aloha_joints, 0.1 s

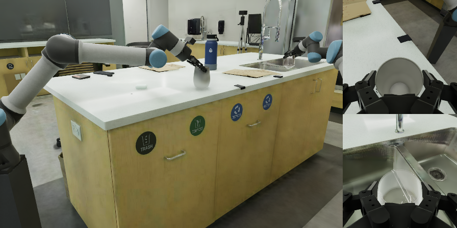R joints -188 -36 43 -150 -72 -13, 1002 -776 67, 80 20 -57, 25 -97 0, 72. L joints -257 -45 51 -147 -90 0, 337 -44 99, 17 -75 -64, -97 -22 0, 76. Camera -981 119 325, 94 0 -33, -1 -100 -1
[-4.494, -0.781, 0.895, -2.559, -1.565, -0.002, 0.89, -3.278, -0.626, 0.748, -2.625, -1.252, -0.229, 0.85]

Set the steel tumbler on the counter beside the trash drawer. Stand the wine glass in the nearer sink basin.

[-4.494, -0.781, 0.894, -2.558, -1.565, -0.002, 0.42, -3.282, -0.602, 0.811, -2.705, -1.250, -0.231, 0.38]
